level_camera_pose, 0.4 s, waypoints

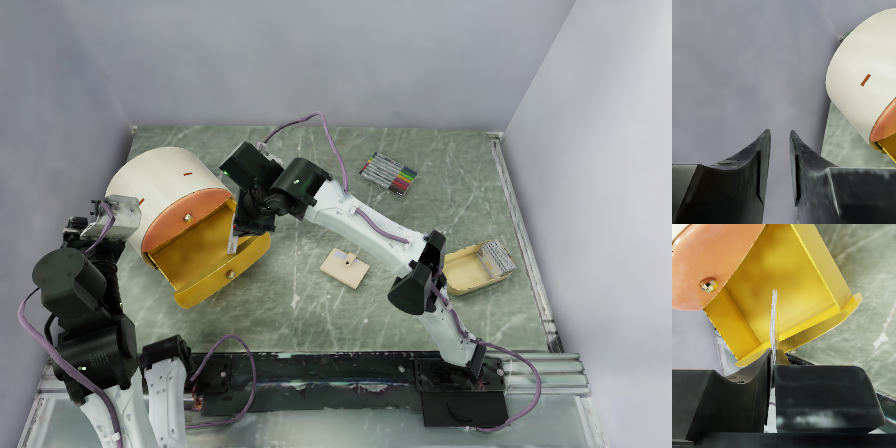R -168 712 417, -50 80 33, 86 50 9, 3. L -396 583 333, -44 9 90, 71 64 28, 19. Camera 948, 3 85 52, 100 -4 0
R458678354450580533586550509003 L401646333456509590571564528019

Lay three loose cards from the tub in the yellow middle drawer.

R456676357450576541586551510000 L401646333456509589571564528020
